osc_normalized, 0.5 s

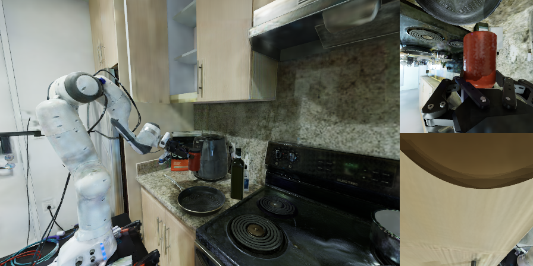R 507 12 266, 63 -69 -35, 74 68 -2, 72. Camera -36 -738 541, 61 78 -15, 79 -62 -1

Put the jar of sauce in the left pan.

[-0.105, -0.158, -0.333, 0.006, -0.001, -0.048, 0.28]
